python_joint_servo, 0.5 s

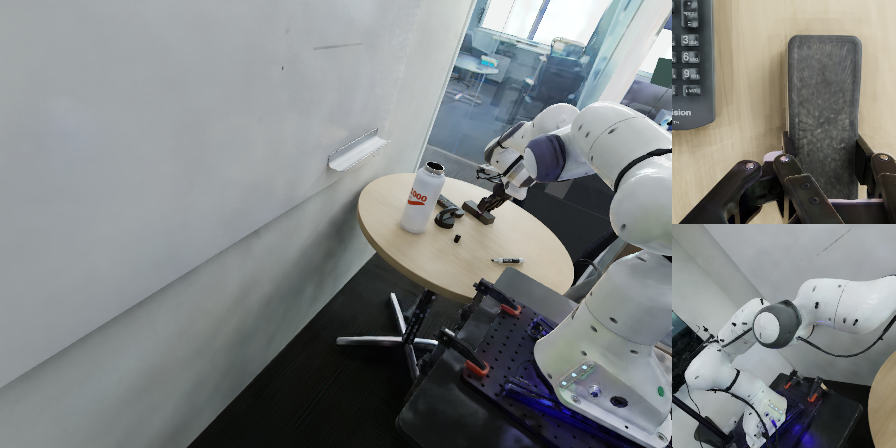R joints -48 83 -30 -53 59 136 106, 375 -701 17, 27 -10 -96, -33 -94 0, 42. Camera 165 678 685, 42 -71 -56, -77 -61 19
arm.servo_j([-0.840, 1.449, -0.516, -0.927, 1.023, 2.379, 1.851])
arm.gripper.move(0.042)

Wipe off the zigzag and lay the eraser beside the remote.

arm.servo_j([-0.837, 1.448, -0.517, -0.934, 1.026, 2.384, 1.852])
arm.gripper.move(0.070)
